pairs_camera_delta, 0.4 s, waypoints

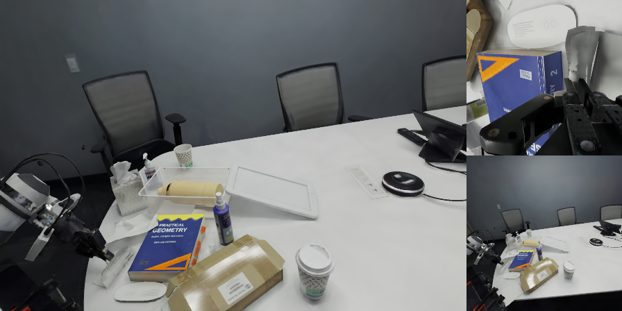R -372 301 796, 73 66 18, -64 57 51, 9. Camera 665, -12 -87 -47

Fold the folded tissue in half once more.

position x=-15 y=+12 z=+12 rotation rx=-5.3 ry=+11.3 rz=-17.3 grip=-9
